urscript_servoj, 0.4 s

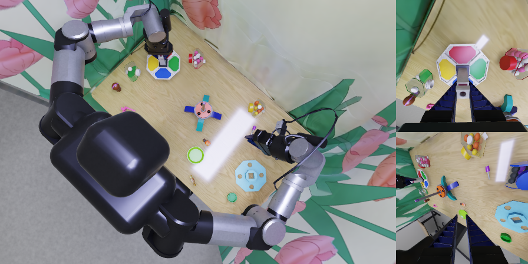R joints -48 -61 28 -74 -103 92 -77, 378 -236 190, -7 57 -82, 0 -82 -57, 22. L joints -56 61 -54 -77 78 80 21, 409 309 90, 0 0 -100, 66 -75 -1, 26. Camera 157 -153 1235, 9 8 -99, 68 -73 0
servoj([-0.8350, -1.0627, 0.4849, -1.2936, -1.8016, 1.6055, -1.3442]) # right
rq_move(200) # right
servoj([-0.9794, 1.0619, -0.9377, -1.3465, 1.3604, 1.3894, 0.3633]) # left
rq_move(191) # left

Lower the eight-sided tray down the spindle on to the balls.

rq_move(201) # right
servoj([-1.0991, 1.1519, -0.8642, -1.5561, 1.4532, 1.5749, 0.0864]) # left
rq_move(255) # left
